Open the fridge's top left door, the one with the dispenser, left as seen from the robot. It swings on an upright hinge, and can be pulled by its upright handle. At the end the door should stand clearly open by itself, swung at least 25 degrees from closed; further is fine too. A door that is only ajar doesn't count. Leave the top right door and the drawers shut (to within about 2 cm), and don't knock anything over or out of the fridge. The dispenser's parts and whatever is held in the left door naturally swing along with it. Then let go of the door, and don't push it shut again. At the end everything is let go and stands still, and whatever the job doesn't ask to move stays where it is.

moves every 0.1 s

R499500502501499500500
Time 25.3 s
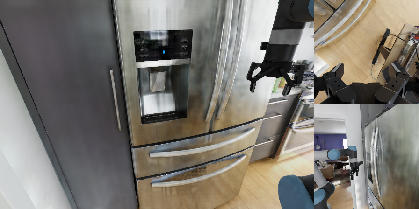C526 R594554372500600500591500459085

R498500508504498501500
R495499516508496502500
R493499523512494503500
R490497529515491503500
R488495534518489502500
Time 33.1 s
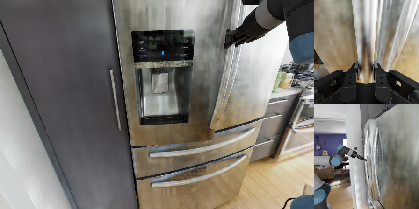C526 R567515401487550585599500515023

R499500484501505500490
R499500485500505500490
R499500485500505500490
R499500485500504500490
R499500484500504500490
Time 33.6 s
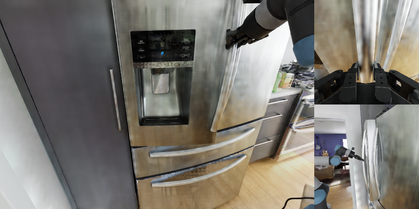C526 R566515395493550586600500508023

R498500484500504500490
R498500485500504500490
R498500485500505500490
R498500485500504500490
R498500484500505500490
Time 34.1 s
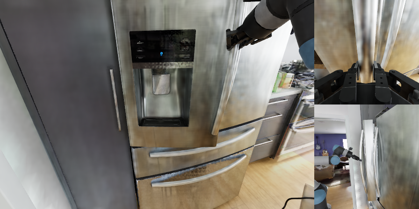C526 R565515388498550586600500502023

R497500485501504500490
R497500485501505500490
R497500486500504500490
R497500485500504500490
R497500485500504500490
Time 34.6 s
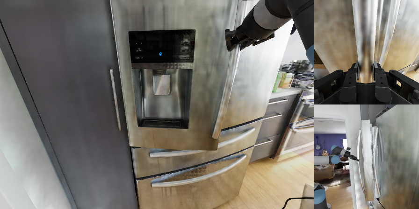C526 R563515382503550586600500496023

R497500485500505500490
R497500486500505500490
R497500486500505500490
R496500486500504500490
R496500486500504499490
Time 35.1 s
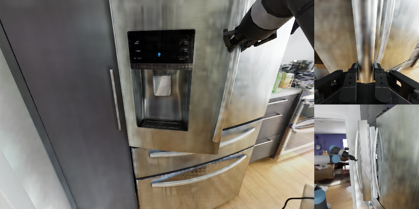C526 R560515375509550586599500490023

R496500487500504499490
R498500492500503500490
R498500492500503500490
R498500492500503500490
R498500491500503500490
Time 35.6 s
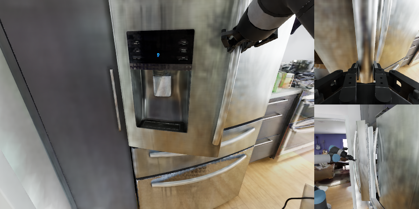C526 R559515371513550585599500485023

R498500492500503500490
R498500492
R498500492501503499490
R499500494
R499500495500503500490
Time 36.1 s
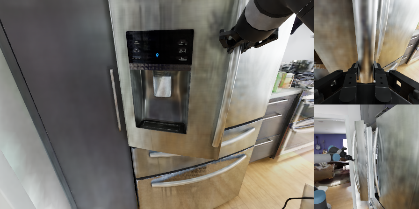C526 R557515368515550585598500482023

R499500495
R499500495
R499500495501501499490
R499500496
R500500496500502500490
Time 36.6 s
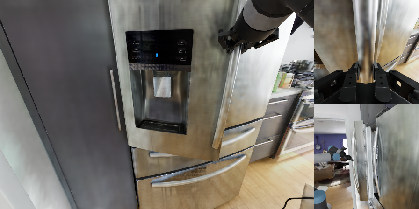C526 R556515366517550585598500480023

R500500497
R500500497
R500500497
R500500497500501499490
R500500497
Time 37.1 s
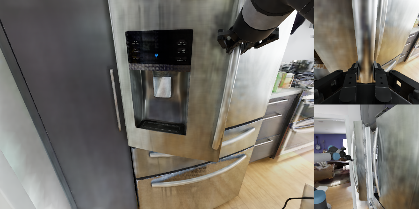C526 R555515365518551584598500479023

R500500497
R500500497501501500490
R500500497
R500500497
R500500497500501500490
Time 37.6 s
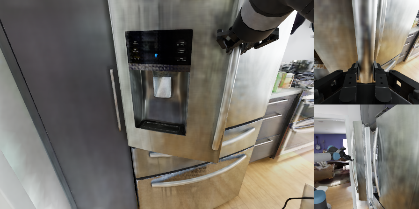C526 R555515364519550585598500478023

R500500497
R500500498
hold
hold
hold
hold
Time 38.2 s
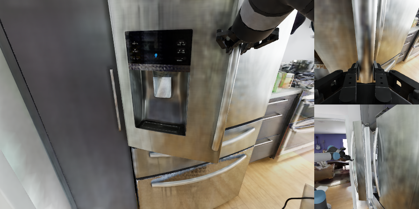C526 R555515363519550584597501477023

R501500499500501499540
R501500498500501499540
R501499497500501500540
R500497496500500500540
R499494492500500500540
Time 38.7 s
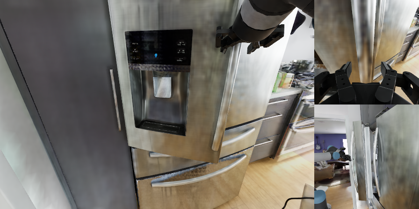C526 R555514362520550584597500477062

R497491489500500500528
R497490487500500500517
R498491489500500500505
R498491489
R498490488
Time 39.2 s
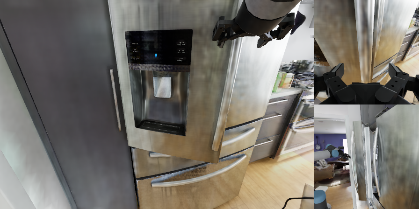C526 R553511357520550584597500477084

R497489487
R497490487
R497489487
R497490487
R497490487
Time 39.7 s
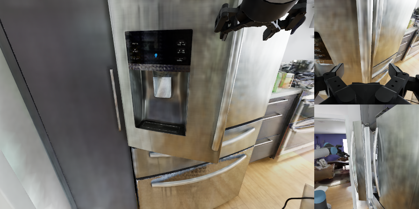C526 R552506351520550584597500477084

R497490488
R497489487
R497490487
R498493491
R499497496
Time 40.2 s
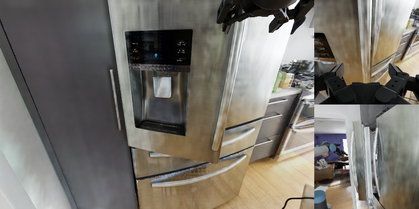C526 R551502346520550584597500477084

hold
hold
hold
hold
hold
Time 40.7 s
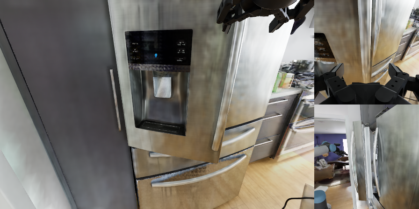C526 R551502346520550584597500477084

hold
hold
hold
hold
hold
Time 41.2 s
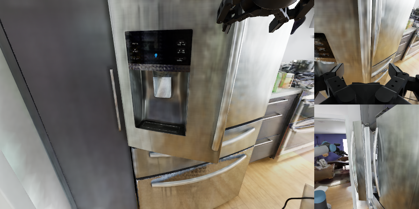C526 R551502346520550584597500477084

hold
hold
hold
hold
hold
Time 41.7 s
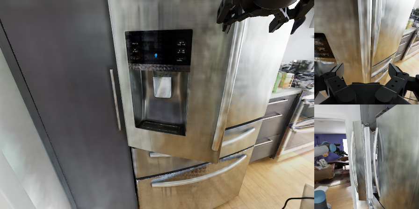C526 R551502346520550584597500477084

done
